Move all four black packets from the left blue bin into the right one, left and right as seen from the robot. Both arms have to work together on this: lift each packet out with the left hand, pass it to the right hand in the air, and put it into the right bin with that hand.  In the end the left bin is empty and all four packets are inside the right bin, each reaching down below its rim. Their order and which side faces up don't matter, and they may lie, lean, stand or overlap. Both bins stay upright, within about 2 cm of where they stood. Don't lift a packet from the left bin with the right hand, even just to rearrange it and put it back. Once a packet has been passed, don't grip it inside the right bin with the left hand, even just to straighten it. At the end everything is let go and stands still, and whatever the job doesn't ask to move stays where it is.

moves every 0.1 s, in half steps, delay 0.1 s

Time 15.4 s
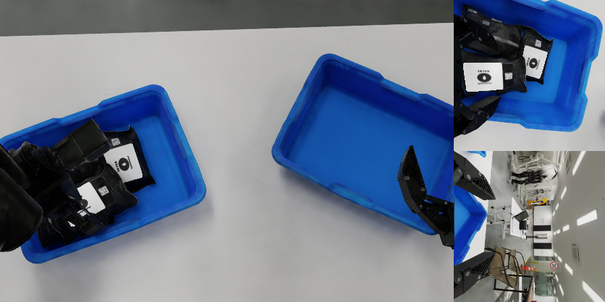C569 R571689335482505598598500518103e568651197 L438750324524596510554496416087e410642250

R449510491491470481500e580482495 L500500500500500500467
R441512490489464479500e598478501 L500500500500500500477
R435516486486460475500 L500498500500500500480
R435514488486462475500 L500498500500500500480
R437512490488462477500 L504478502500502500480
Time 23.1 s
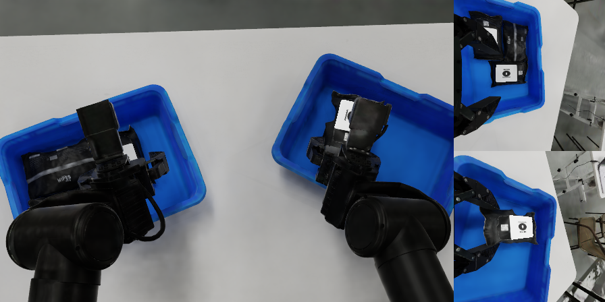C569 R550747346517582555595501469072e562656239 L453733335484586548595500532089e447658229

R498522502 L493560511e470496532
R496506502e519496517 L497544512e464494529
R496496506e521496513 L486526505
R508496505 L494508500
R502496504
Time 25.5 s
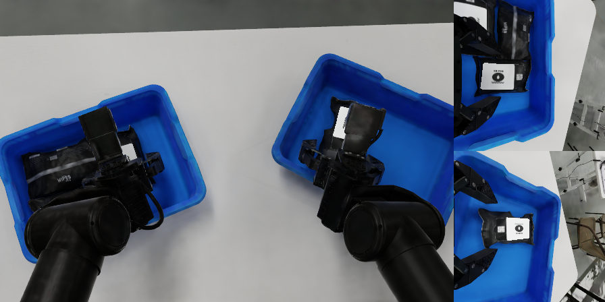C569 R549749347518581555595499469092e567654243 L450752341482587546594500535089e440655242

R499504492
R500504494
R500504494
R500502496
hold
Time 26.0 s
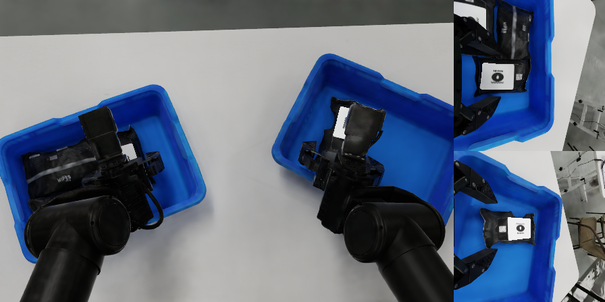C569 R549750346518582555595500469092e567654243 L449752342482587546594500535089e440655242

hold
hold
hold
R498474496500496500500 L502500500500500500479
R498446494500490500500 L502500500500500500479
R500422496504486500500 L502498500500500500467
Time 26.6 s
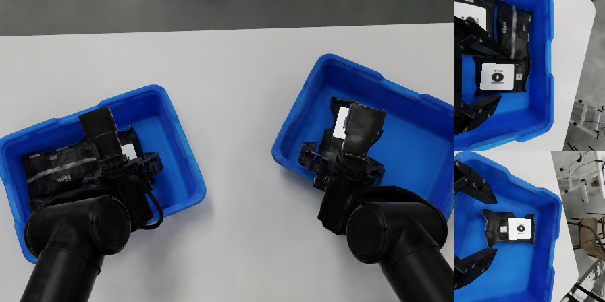C569 R549747345517582555596499471092e570654241 L449752342482587546594500535080e440655242

R502414494504484498500 L500498500500500500477e480496505
R497422490504480498500e565486486 L500502498500500500485e476494508
R493430492504478498500e566482491 L494502496498502502488
R491444489506470496500 L500480494498506502488
R483452489506466498500 L506458494500512502488
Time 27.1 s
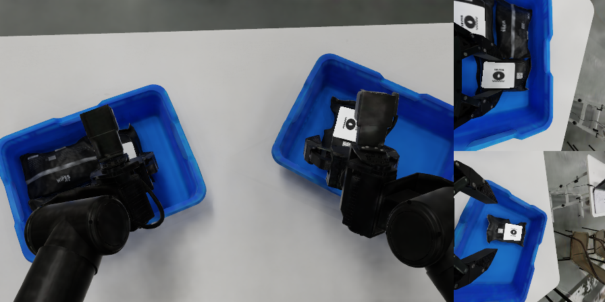C569 R547728343508580559599499488092e584651237 L450751342483587547594501534065e437654243

R483464485504464496500 L514428497502524502490
R481468487506464496500 L520412495502532504490e423484487
R479470489508462495500 L528418496504540504490e422478499
R477474490508460495500 L534438494502546506490
R477476490508460495500 L542454493500550506490
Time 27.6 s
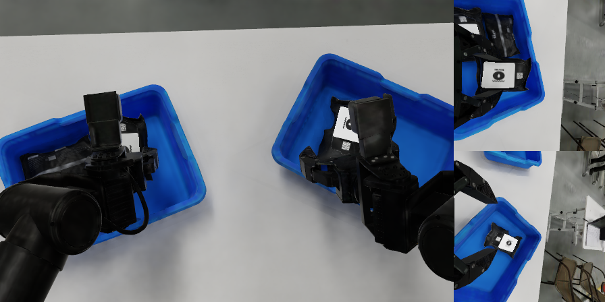C569 R541720339489578562598497521092e597645237 L454734341492586551600504508065e425652240

R479476489508460495500 L548462495502552506490
R479474491508460495505 L546470493503554508490
R477474492508458495505 L549478491501556508490
R475474492508458495505 L549482491501556508490
R477476492508460495500 L549484491503558508490
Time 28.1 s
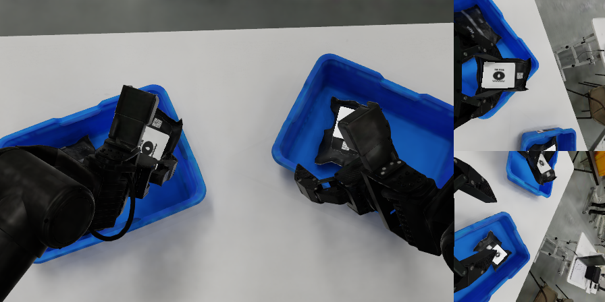C569 R534714335468575558583492556096e607637241 L466725340512585551592510462065e414645247

R477474492508460495500 L549486487503558508490
R477474492508460495500 L547488487501558508490
R477474492508460495500 L547488487501558508490
R477476492508460495500 L543488487501556508490
R476476494508460495500 L545490483501556508490
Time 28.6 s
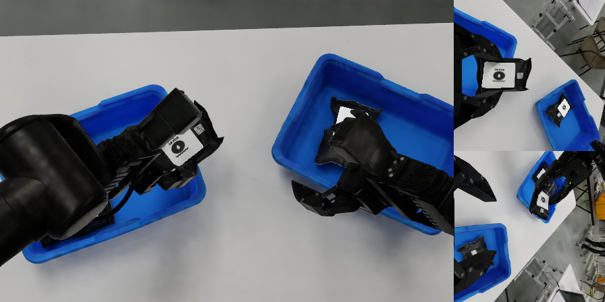C569 R527709331450573547557486581098e613629246 L479721339531586542560517422065e408635259

R476476494508460495500 L543492485501556508490
R476480496508464495505 L539494483499556508490
R476484498506466498505 L539494483499556508490
R470498502506472498500 L541494483501556508490
R469510510506480498500e473520520 L539496483501556508490e521476537
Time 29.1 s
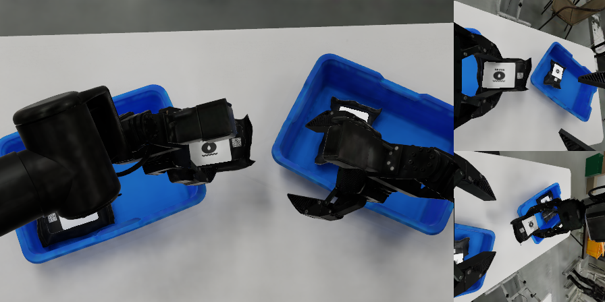C569 R520706328439573532526481595102e614626251 L491717337542588524512521403065e410626270

R465518510502490500500e469526514 L529500484498544506490e520484527
R471522514 L521502485496532502490
R482514507 L507506483496516500490
R492500505 L495510488
R496496504 L493512484
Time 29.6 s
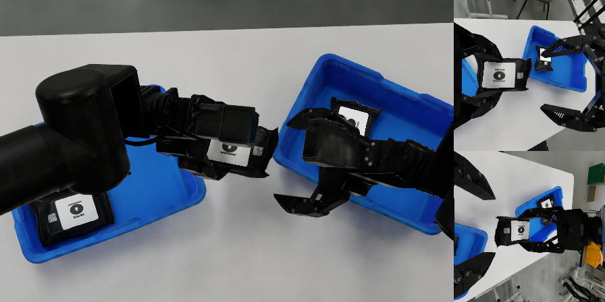C569 R515710329438573528520479596103e609630254 L498715337544589513482523404065e414623276

R498496504 L493512484
R498496504 L493510484
R498496504 L493510484
R498496504 L493508490
R498498502 L496504494
L498502496
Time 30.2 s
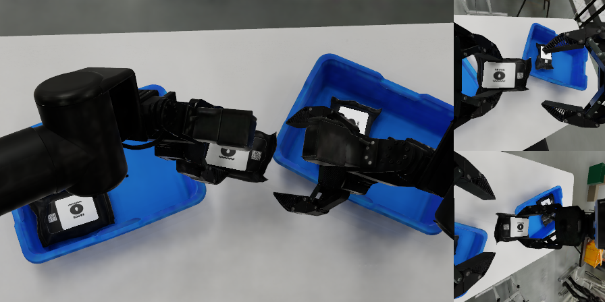C569 R515709330438573529520479596103e609630254 L498716335544589512482522404065e414623276

hold
hold
hold
R483520509498500496500
R465540518495500492500
R457542515
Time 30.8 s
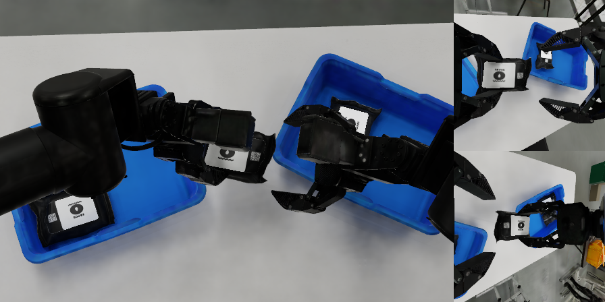C569 R513712331439574528519479596103e606631256 L498716335544589512482521404065e414623276

R461540515
R475532510
R480522505
R492510505500500500467
R498504500500500500467
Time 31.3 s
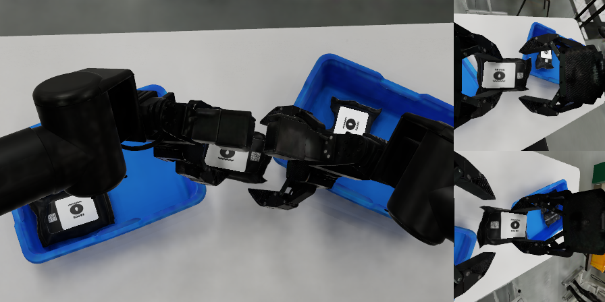C569 R506720334440575527519480596101e598636260 L498716335544589512482521404065e414623276

R504498500500500500460
R506496498500500500470
R506498500500500500482
R504500500500500500486
R504500500500500500487
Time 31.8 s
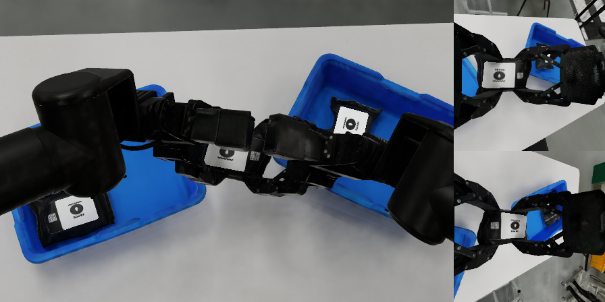C569 R506719334440575527519480596066e598636260 L498716335544589512482522404065e414623276

R504500500500500500487
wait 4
L498502498500500500523
L498502500500500500523
L500502500500500500518
L498502502500500502507
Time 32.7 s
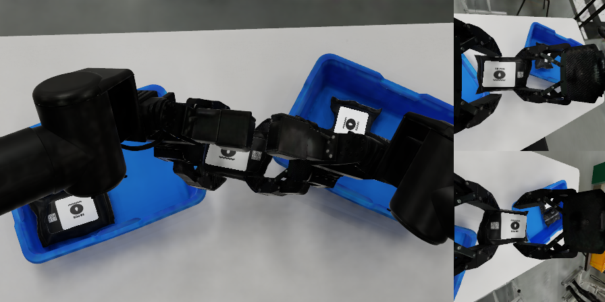C569 R506719334440575527519480596066e598636260 L498716335544589511482521404083e414623276

hold
hold
hold
hold
L500496502500500500515
L498496500500500500515
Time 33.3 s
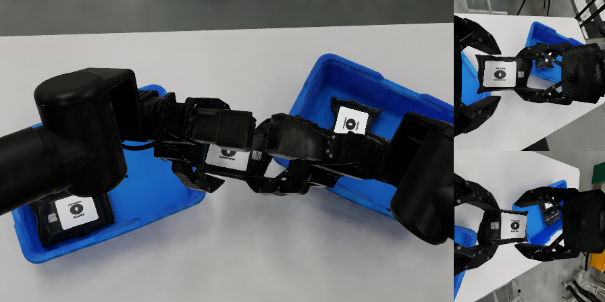C569 R507719334440575527519480596066e599635260 L498716335544589511482521404089e413622276

R520482493498504500490 L478466494500498500512
R539464487498508500490 L457436489500496502505
R562476496498526502490 L421458493499486516500
R568498501494542502490 L397496489500476528500
R572518495490550503490 L382524480498472534492
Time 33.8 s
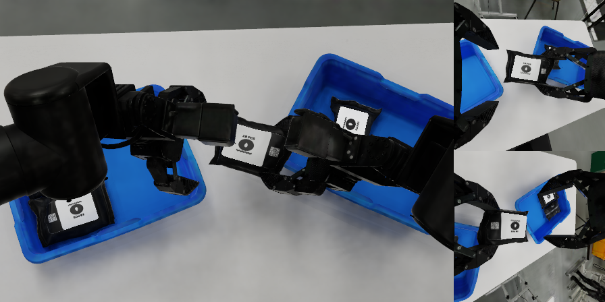C569 R515715334443575534532482593066e604634255 L486710333535593514487519403103e407618274

R570518499492554505490 L376536476497470538492
R572522499492554505490 L374540479497468540490
R572522499490554505490 L378540478499468540493e510520493
R568520499490554507490 L382542476499468538493e516526495
R566518501492554507490e478534443 L384546468495468538495
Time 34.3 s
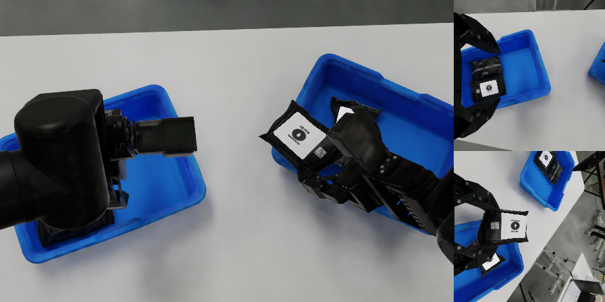C569 R534719335463576553573489567066e606638242 L452718329495598518510518402092e406619273

R568522499490554505490e468536446 L384546472495470538493
R564522500490556507490 L390548477496472536495
R566520501492556507490 L415558482498478526495
R568520501492556507490 L439568484497484516500
R568522501492554507490 L465578488496492506500
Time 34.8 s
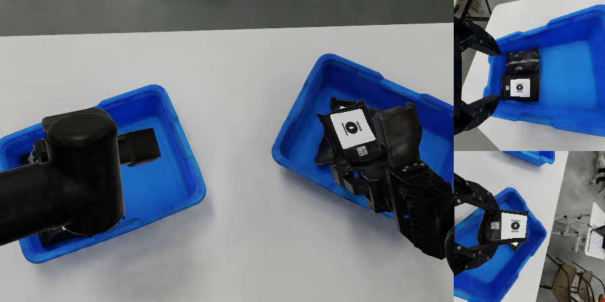C569 R553724337490579560597495523066e598646231 L425730325463592511528522407083e413626273

R566522503492554507490 L479582493
R560526504492552507490 L487566493
R555530506494548506490 L491550493
R542544505496536506490 L498538500
R532554506496528504490 L500534502
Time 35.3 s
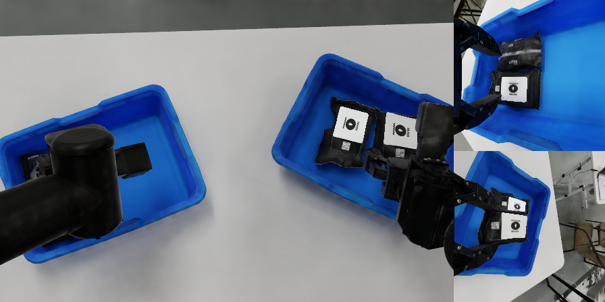C569 R569732337513583555598499479066e586652228 L420746325461592509530522407083e420633271

R518570505498516502490 L499520508
R503582508500506502490 L495508514
R496578502 L493502521
R496562504 L492500525
R498530506 L497488510
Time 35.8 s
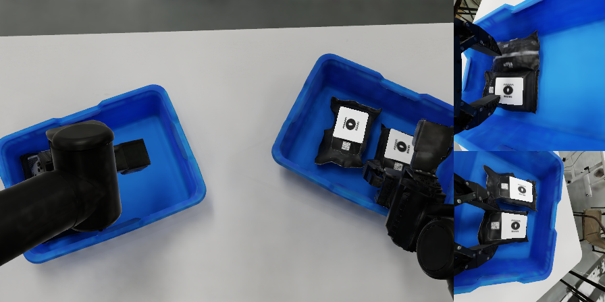C569 R573750337517584552595500469066e579654232 L419749328461592508530521407083e424634271

R496506506e511496513 L504476496502500498500
R497496508e517494511 L513482483507500479500
R504496506 L519494479512500463500
R504496506 L512500465511496457500
R502496506 L513502461511496455500
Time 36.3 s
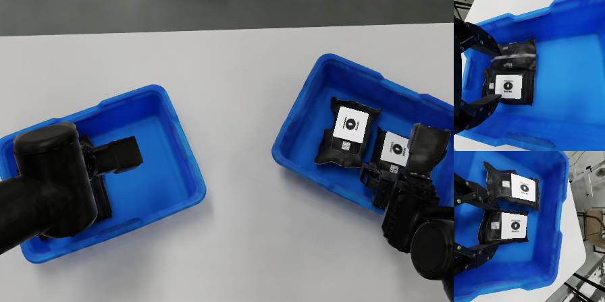C569 R572753337517584552595500469066e580653235 L423746327478596515533522408083e412632266

R500498504 L502502472506498474500
L489504483
L504502496
hold
hold
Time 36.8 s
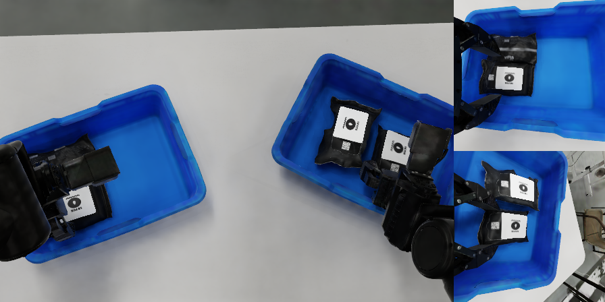C569 R572753338517584552595500469066e580653235 L424747323493598518537520409083e401630258

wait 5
R500500500500500500527 L500506498500502500500
R500500500500500500527 L498512496500506500500
R500500500500500500522 L496512496
R498500498500500500509 L496514494
R498498498 L498516498
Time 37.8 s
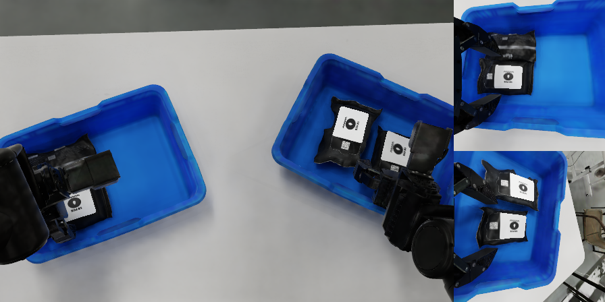C569 R573753338517584552595500469091e580653235 L424748322494598519535520408083e402630257

L500514498
R500498494e516496499 L500512498
R499494490e518494497 L500514498
R502492494 L498514498
R497492492 L500514498
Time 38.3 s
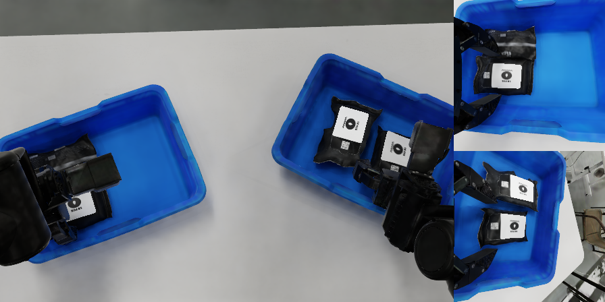C569 R572751338517584552595500469092e582653235 L424751322494598518535519408083e403632257

R497494486 L500514500
R499492488 L500514498
R501492488 L498514498
R499492488 L500514498
R499492488 L500514496
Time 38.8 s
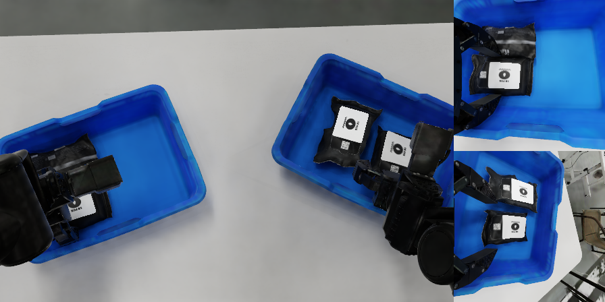C569 R572749336517584552595500469092e583652232 L424754323494598519535520408083e405633258

R499496492 L500510496
R502500496 L500506494
R502502496 L500504494
R502502496 L500504494
R502502496 L500504494
R502502496 L500504494
L500504494
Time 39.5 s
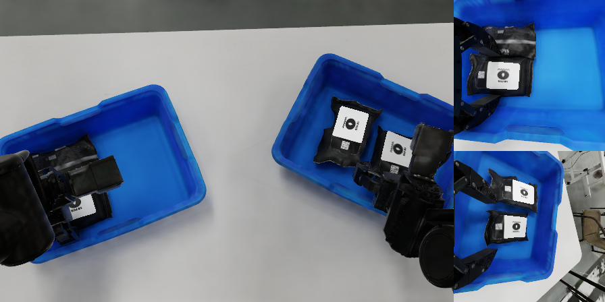C569 R571748335517584552595500469092e584652231 L424755323494598519535520409083e406634258

L500504494
L500504494
L500504494
R498466496502494500500 L500502494498502502486
R497432492502486500500 L500500494498502502486
R497408492506480498500 L500498494498500500471
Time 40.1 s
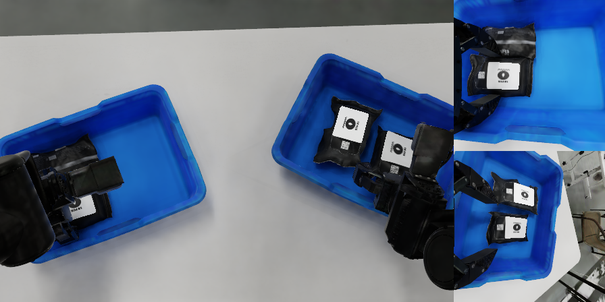C569 R571743334515584553596500472092e587651229 L424755323493598519534520408078e406634258

R497400490506478498500 L500498494498500500477
R483416489506470498500 L500500494498500500482
R476430494510462497500 L500502496500500500484
R459450491510456497500 L502482498500502498484
R455462489510452495500 L504460500500502498484
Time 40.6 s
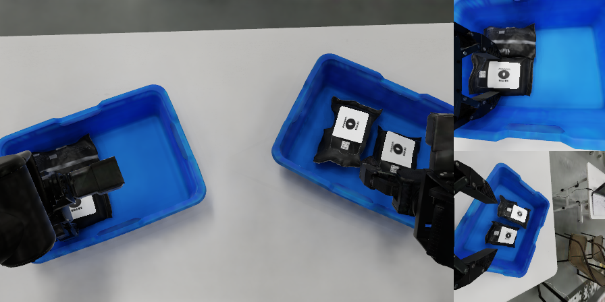C569 R566722333500580560600500499092e601644225 L425754322493598519534520408068e405633258

R449470489510450497500 L505428510502504498490
R449472491510450497500 L511406519504506498490
R448470496512450495505 L522404525506510498490
R446468498512450495505 L534410524508512495490
R444470496512448497505 L558428522510516493490
